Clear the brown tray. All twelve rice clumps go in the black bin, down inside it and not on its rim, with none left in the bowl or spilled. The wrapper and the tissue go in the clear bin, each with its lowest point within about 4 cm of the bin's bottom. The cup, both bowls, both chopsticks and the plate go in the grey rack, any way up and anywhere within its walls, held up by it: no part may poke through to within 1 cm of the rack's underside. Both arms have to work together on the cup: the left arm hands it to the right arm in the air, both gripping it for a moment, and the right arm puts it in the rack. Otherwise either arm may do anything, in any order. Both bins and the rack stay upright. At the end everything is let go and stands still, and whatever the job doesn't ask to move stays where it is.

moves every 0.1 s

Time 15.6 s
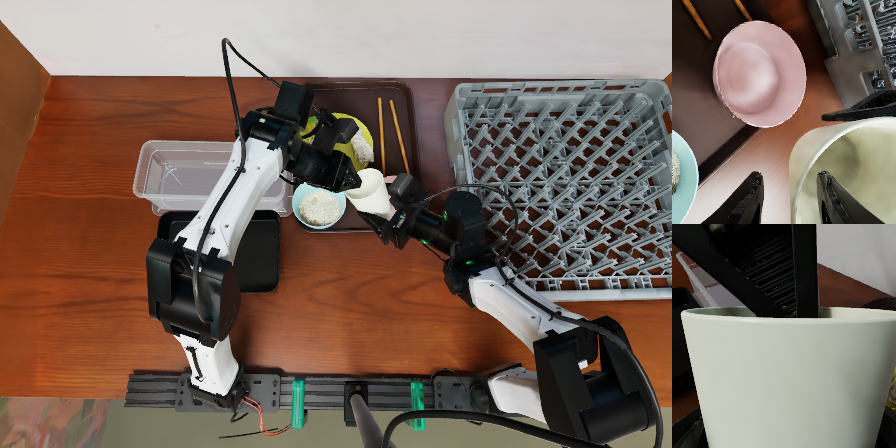C570 R512681327421526556558503581067 L506678333569572500565438455025

R501502499 L490478508
R512498493 L488469516503500499500
R523494487500500499490 L488471518504501499500
R535491490497502498490 L494485513503502499500
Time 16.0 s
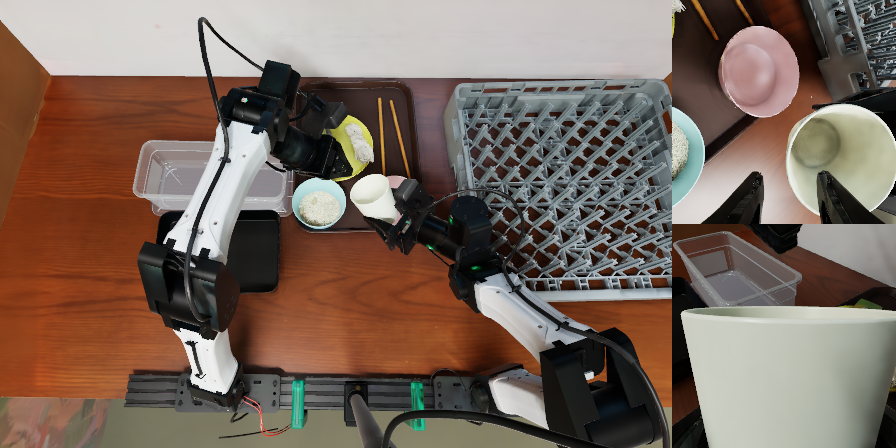C570 R517682324423529557560503580067 L502668335568573501566438457025

R540488496497503498490 L499495509503502499500
R538488499497503499490 L502502505
R537487502496504498490 L502503504
R538484504496504498490 L502503504
